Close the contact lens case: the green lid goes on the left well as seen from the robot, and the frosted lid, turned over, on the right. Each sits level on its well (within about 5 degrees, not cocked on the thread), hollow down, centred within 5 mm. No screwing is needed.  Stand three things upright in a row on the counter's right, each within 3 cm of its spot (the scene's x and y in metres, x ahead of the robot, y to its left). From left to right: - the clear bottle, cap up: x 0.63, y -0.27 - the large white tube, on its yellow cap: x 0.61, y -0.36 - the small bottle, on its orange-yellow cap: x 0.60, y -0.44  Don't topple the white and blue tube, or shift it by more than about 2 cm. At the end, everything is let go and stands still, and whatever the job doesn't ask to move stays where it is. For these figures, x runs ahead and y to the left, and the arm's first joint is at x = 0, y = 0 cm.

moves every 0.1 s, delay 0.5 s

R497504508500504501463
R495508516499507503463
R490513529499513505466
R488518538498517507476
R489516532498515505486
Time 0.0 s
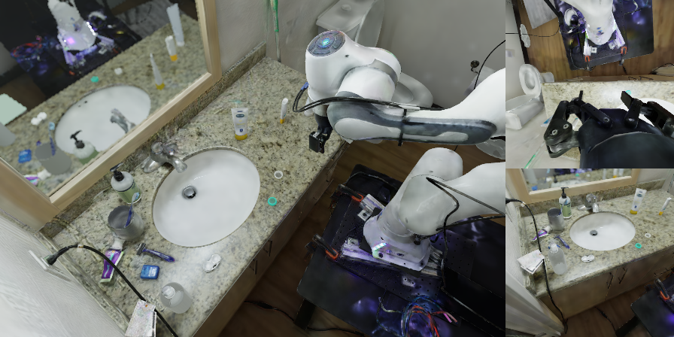C558 R556677384525596508436523427088e645603323

R488517533498516505495
R485517535498518506500
R484514533498517507500
R483514536497518507500
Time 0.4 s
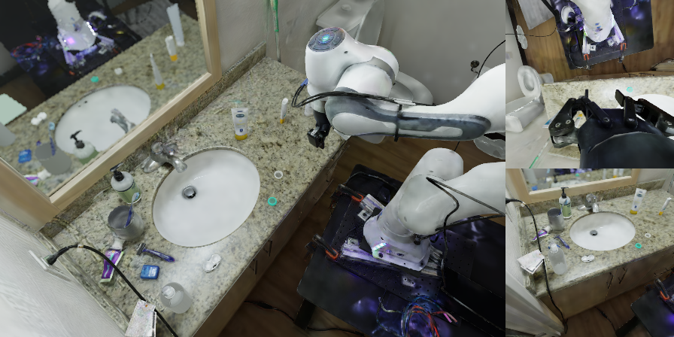C558 R555679388523597507431521431061e643602323

R482515538496519508500
R482513535497518507500
R482515538497519507500
R481516540497520507500
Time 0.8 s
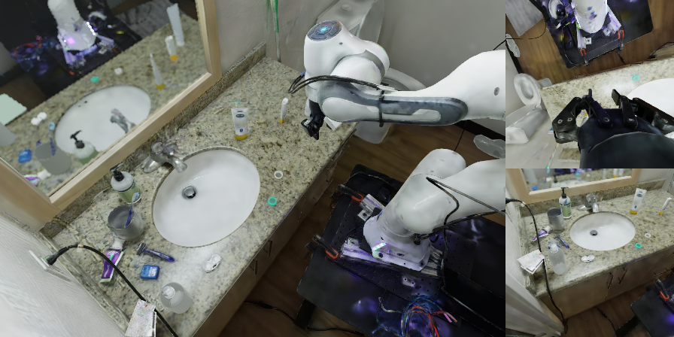C558 R552685399518598503421517442052e636599327

R482514536497518507500
R482515538497519506500
R481516541498520505500
R482514538499519504500
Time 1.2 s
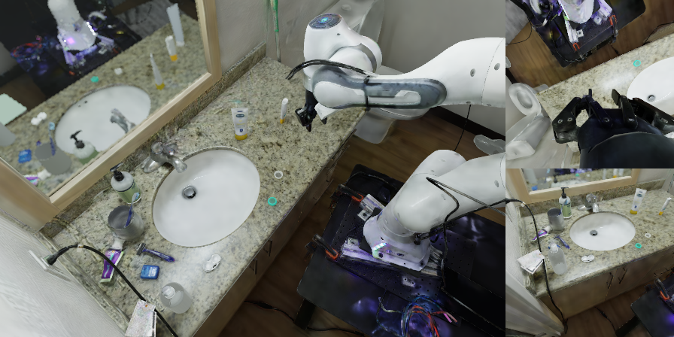C558 R549689409512599498411510455051e630597332

R481516541500519503500
R481517543500520502500
R481516541500519501500
R481517542500520501500
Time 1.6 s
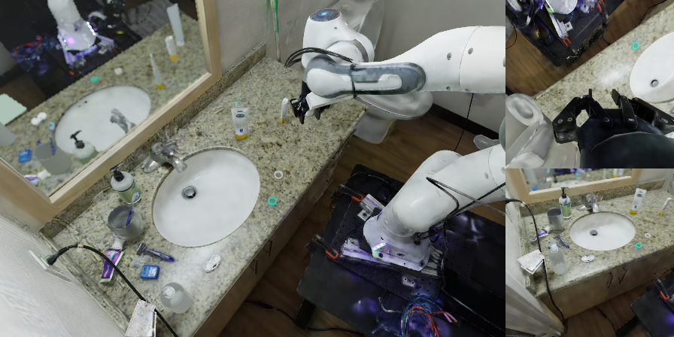C558 R546694420505600495405503470051e623595339

R481518544501521501500
R482517542501520501500
R482518544501520501500
R482517543501520501500
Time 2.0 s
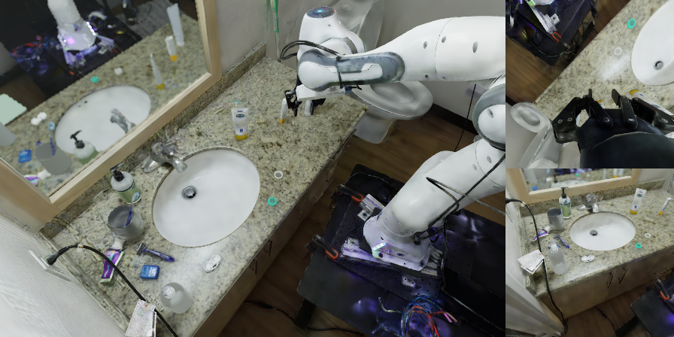C558 R542699431502600496401501487051e615594346

R483516542501519501500
R486512531500514501500
R487510527500512501500
R488508524500511501500
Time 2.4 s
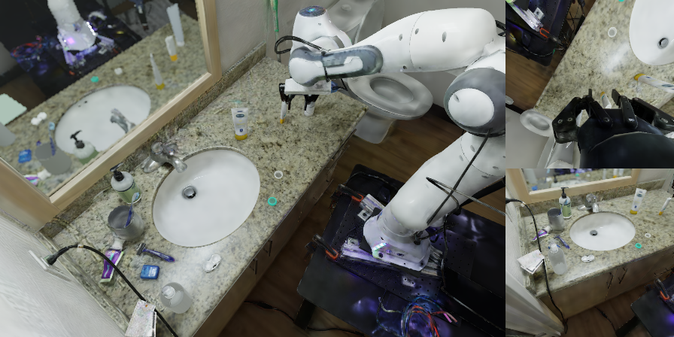C558 R538705442501600498400501505051e607595355

R489506522500511501500
R491506520500510501500
R492505518500509501500
R492505516500508501500
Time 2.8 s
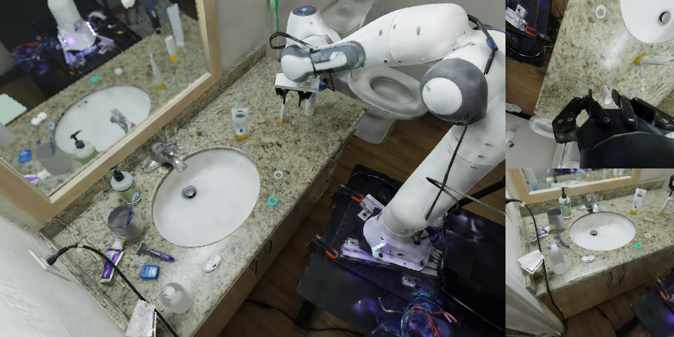C558 R535709452501600499402501520051e601597363

R493504514500507502500
R493504513500507502500
R494504513500507502500
R494503511500506501500
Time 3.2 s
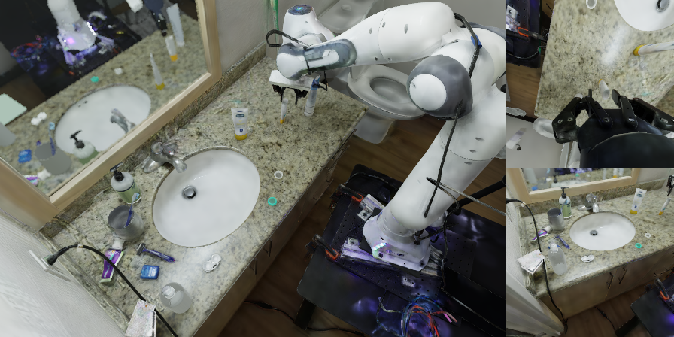C558 R533711457501600499404502528051e597599367

R495502509500504501500
R495501506500503501500
R496500505500503501500
R497500504500503501500
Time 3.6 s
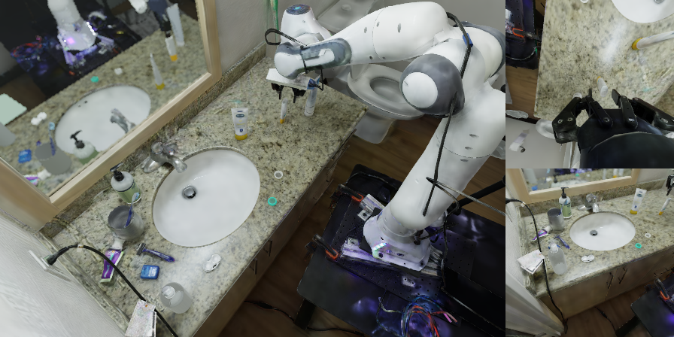C558 R532713460501600500405501533051e595600370

R497499504500503501500
R497500503
R498500502
hold
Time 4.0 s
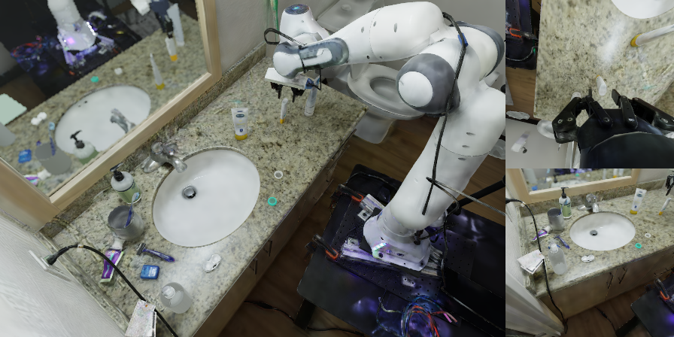C558 R531714462501600500406501534051e594601371

hold
hold
hold
hold
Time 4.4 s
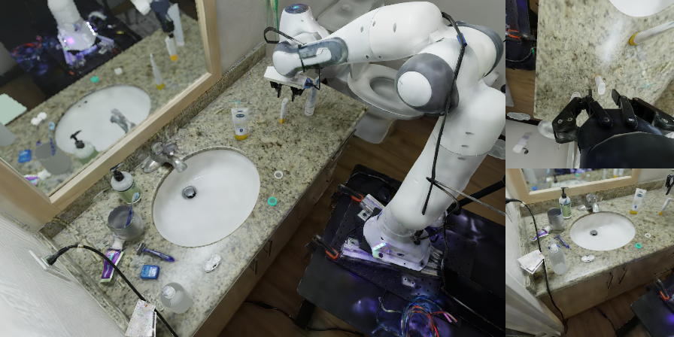C558 R531713463501600500407501536051e594601371

R500508499500501500500
R499516498500502500500
R499516498
R500519497499502500500
R500518496
R500516495500502501500
R501514495
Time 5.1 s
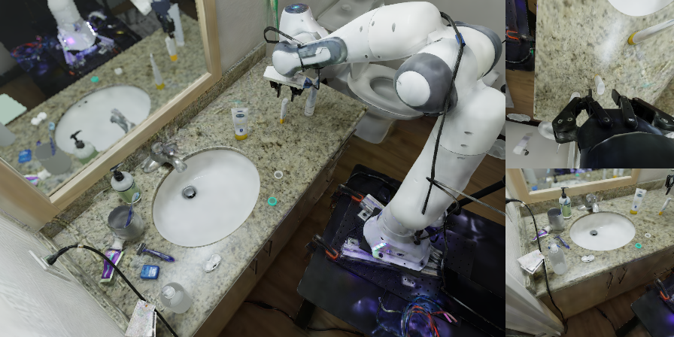C558 R530714463500600500407500538051e593601372

R501512495500502500500
R502511494
R501511495
R501511495500501500500
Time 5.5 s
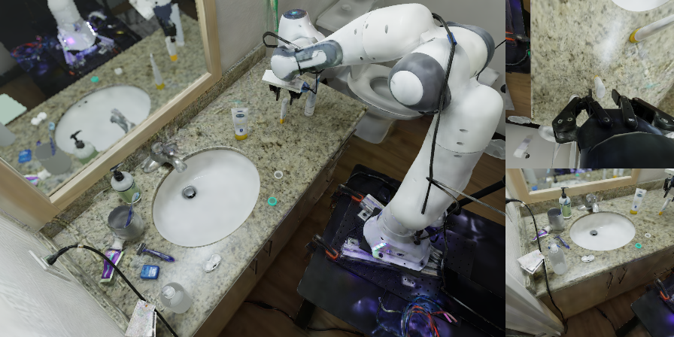C558 R530719463500600499408501539051e592603374

R501508495
R501505495
R501502495
R501501494
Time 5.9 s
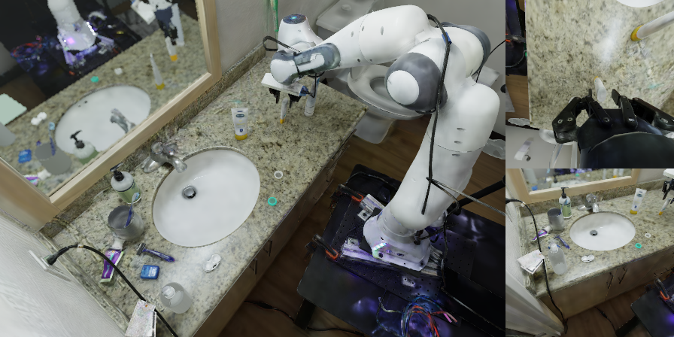C558 R530722463500600499409500541051e591603375

R501500495
R501500495
R501498496
R501497497
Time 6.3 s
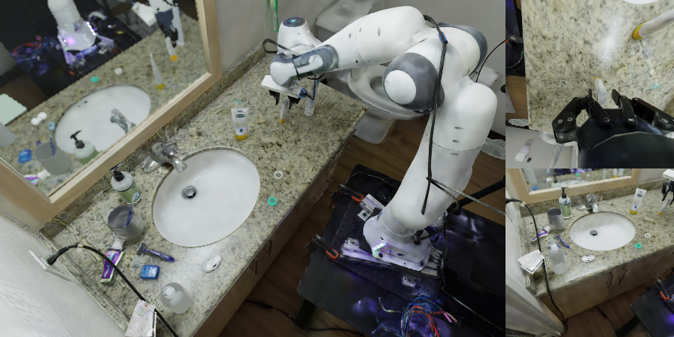C558 R530724463500600499409501542051e590604376

R501497498
R501497499
hold
hold
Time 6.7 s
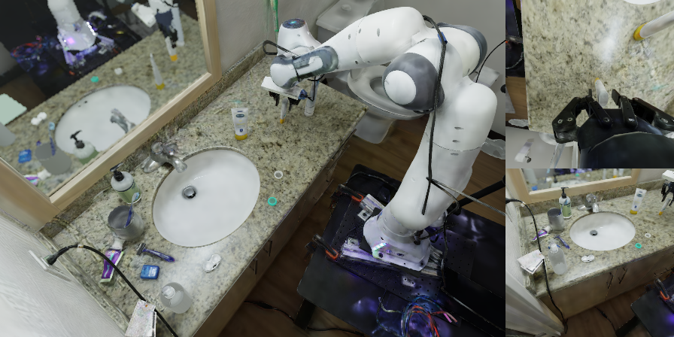C558 R530725463500600499409501542051e590604375

hold
hold
hold
R500501501500500500460
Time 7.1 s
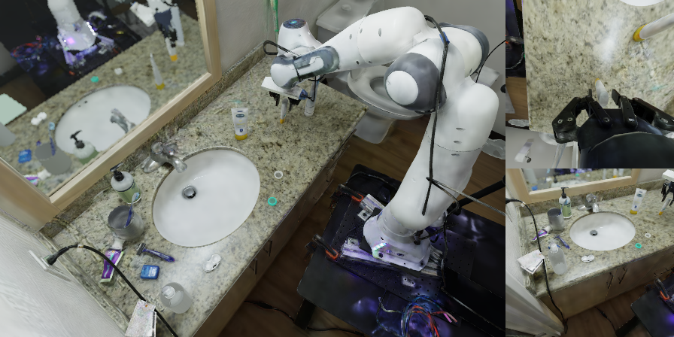C558 R530725462500600500409500542051e591604375

R500501501500500500460
R500501501500500500460
R500501501500500500461
R500501501500500500470
R500501501500500500478
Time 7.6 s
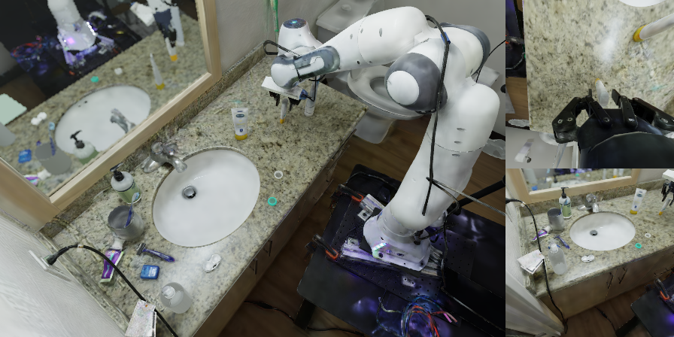C558 R530724462500600500409500542050e591603375

R500501501500500500479
R500501501500500500479
hold
hold
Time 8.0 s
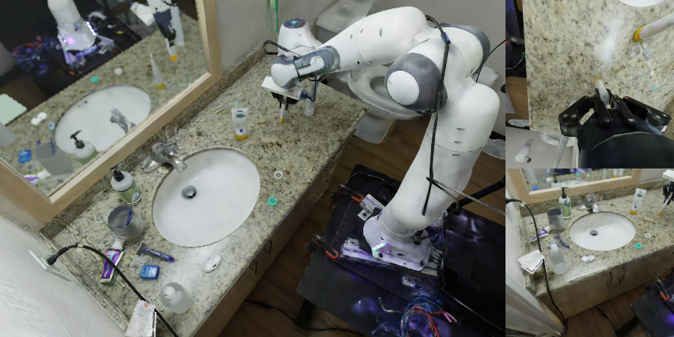C558 R530724462500600500409500542021e591603375

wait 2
R499490501
R499480502
R495471516
R492463528
R490468539
R488477546
R487490547
R489499550497498498490
R492503552497498498490
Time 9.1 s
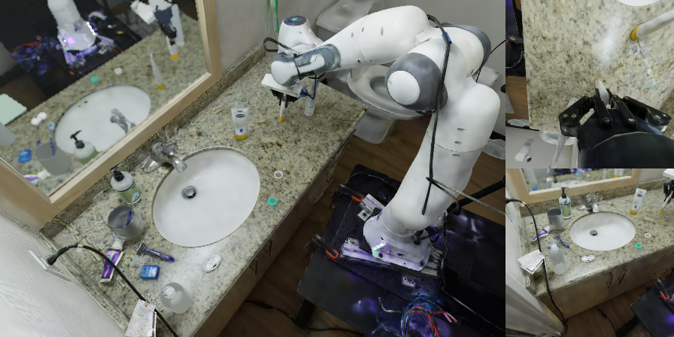C558 R529720465499600501410499543021e591604375

R494503551497498499490
R500501552497497499490
R506500551497497499490
R509498549497497499490
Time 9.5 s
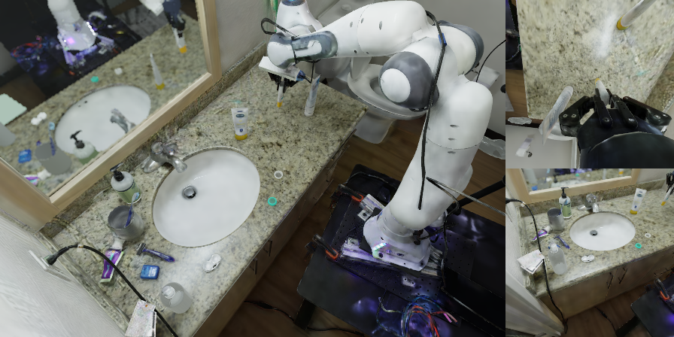C558 R527713476499600502410498544021e589606379

R515499547498497499490
R518500546498497499490
R520501542498497499490
R519507537497498500490
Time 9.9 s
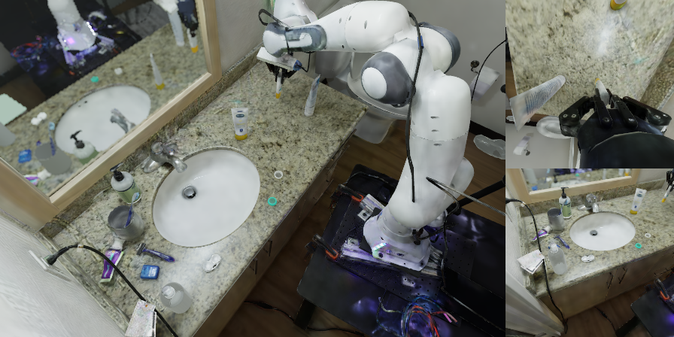C558 R526715489499600502410499544021e584613388

R515512531497498500490
R512515525497497500490
R509515520498497499490
R506512515498497499490
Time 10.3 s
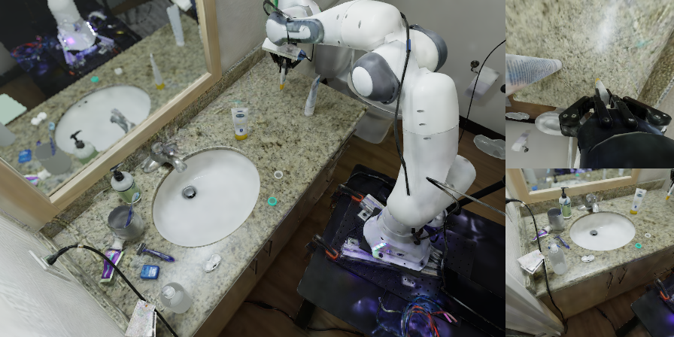C558 R532715503500600502410499544021e583620396

R503506511498497500490
R502505507498498500490
R501505504498498500490
R501506502498498500490
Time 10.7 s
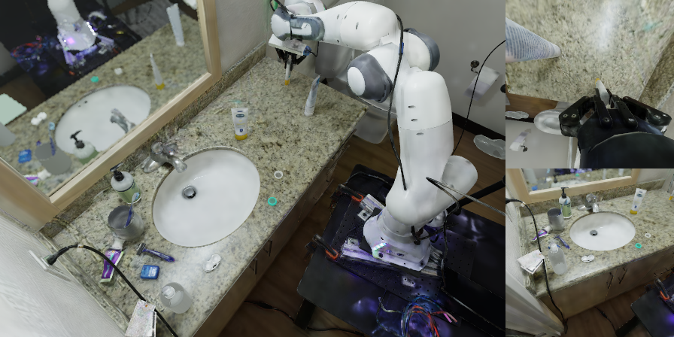C558 R537719512500600502410499544021e583626402

R501507502498498500490
R500505502498498500490
R500505503
R500505503
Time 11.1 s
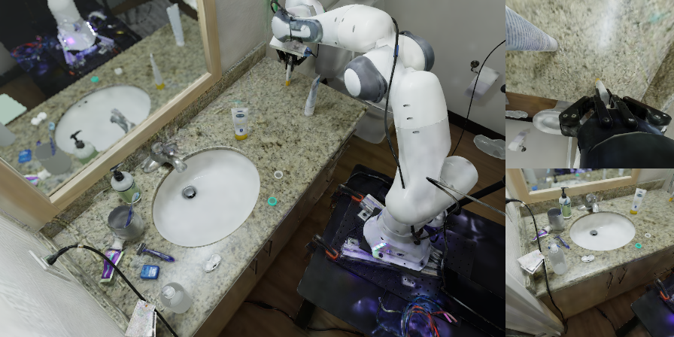C558 R538722514500600502410499544021e583629404

R500503503
R500503503
R500503503
R500503503
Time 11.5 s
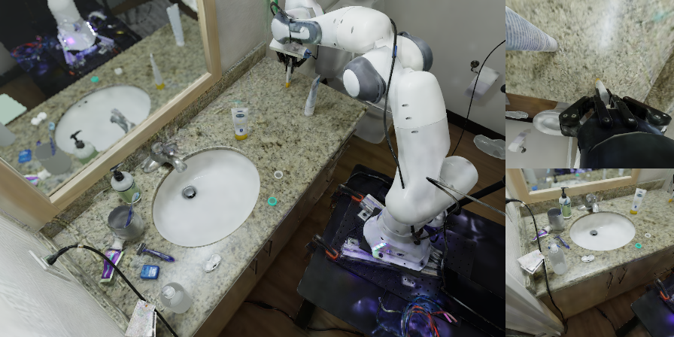C558 R538725514501600501410500544021e583630405

R500503503
R500503503
R501503502
R501503501
R501503500
R501503499
R501503499
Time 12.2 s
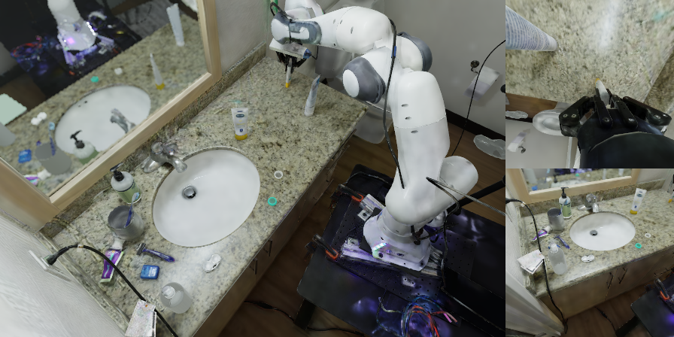C558 R538725515500600501410500544021e583631405

R501503498
R501503498
R501503498500500500531
R501503498500500500531
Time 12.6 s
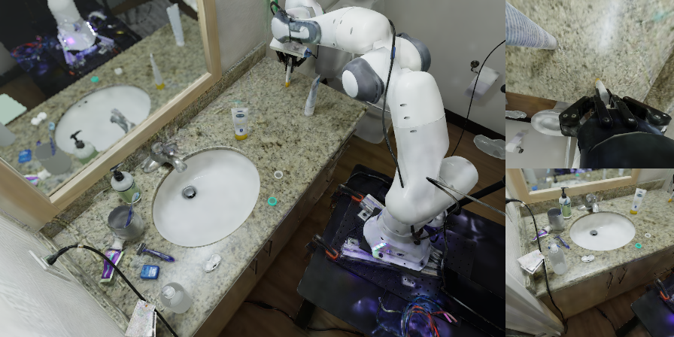C558 R538725515500600500409500542021e583632406

R501503498500500500531
R500501499500500500523
R499497499501500501514
R498494500
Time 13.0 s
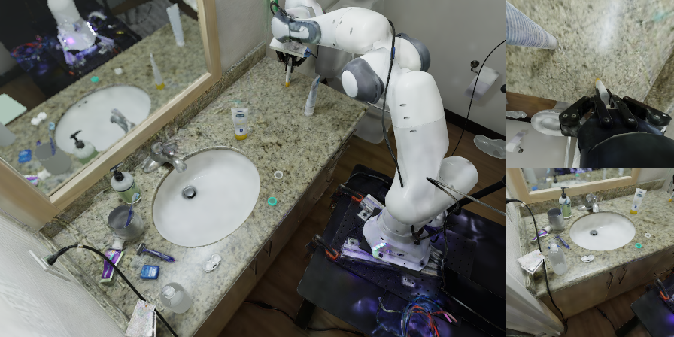C558 R538725515500600500409500542021e582632406

R498493500
R499494499
R500495499
R501497498
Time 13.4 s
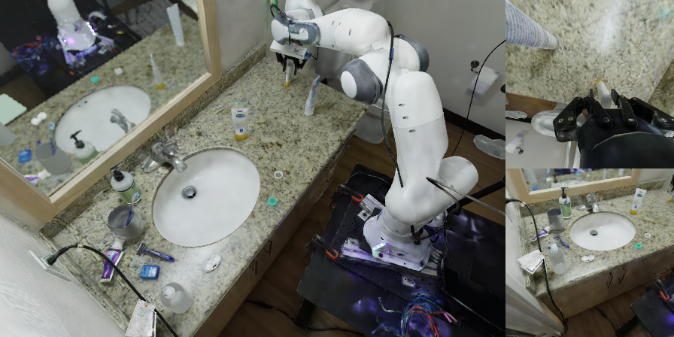C558 R539727515501600499409501542049e582633407

R502499497
R502501497
R502502497
R501490498
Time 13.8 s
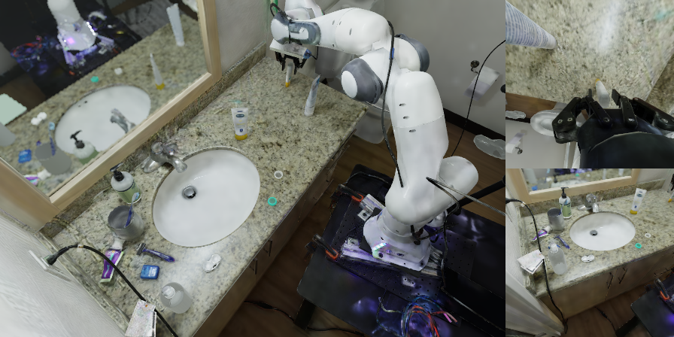C558 R538726516500600500409500542052e583633406

R500477499
R497459495
R495446490
R488450478498494498500
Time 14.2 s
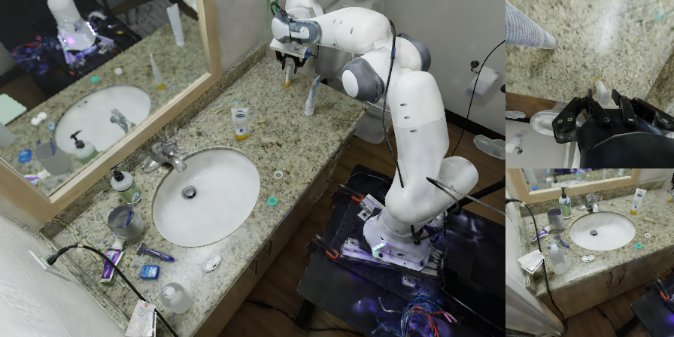C558 R538725515500600500409500542052e583632406

R482459470498489498500
R480475465499482497500
R482487464499478496500
R486494464499475495500
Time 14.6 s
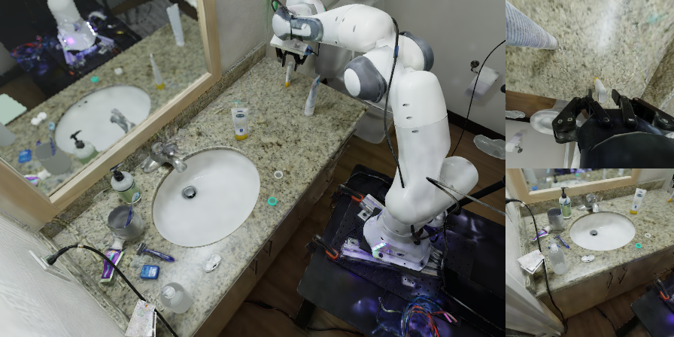C558 R538720515498600501409498542052e583629404

R488496466500474496500
R488495468500473496500
R488495470501473497500
R487495471502473497500
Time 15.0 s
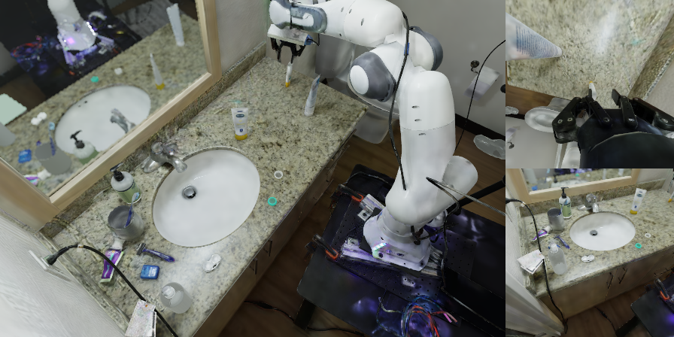C558 R531707508496600501405496532052e584623399

R487495472502474498500
R487495472502474498500
R487495473503474498500
R487495474503473497500
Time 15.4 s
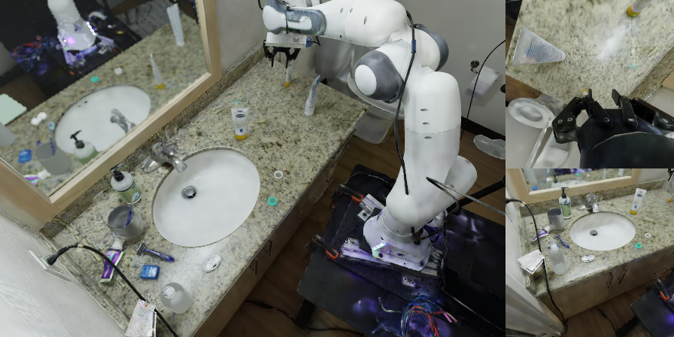C558 R525706497498600498400498506052e584618394

R487495474503473497500
R486495474503473498500
R486495475503473498500
R486495476503474498500
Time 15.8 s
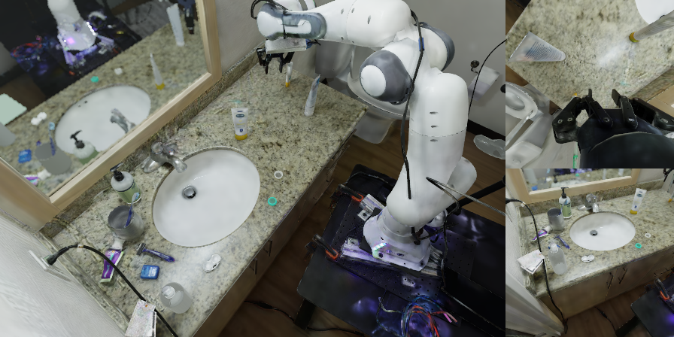C558 R518704487497600497402497479052e585614390

R486494477503474498500
R486494477503474498500
R486494478503474498500
R486495478503474498500
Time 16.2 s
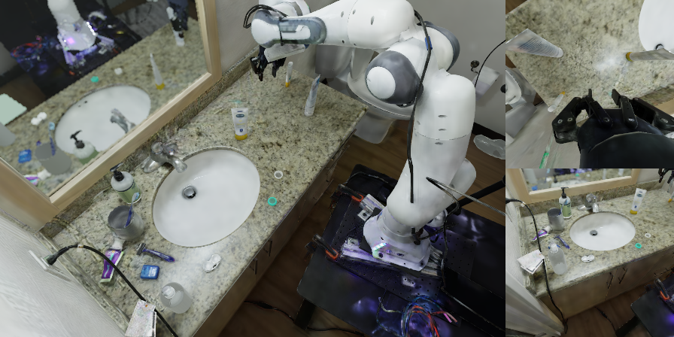C558 R512703478498600497412497453052e585611385

R485495479503474499500
R484495479503473499500
R484494479503473499500
R484494479503474499500
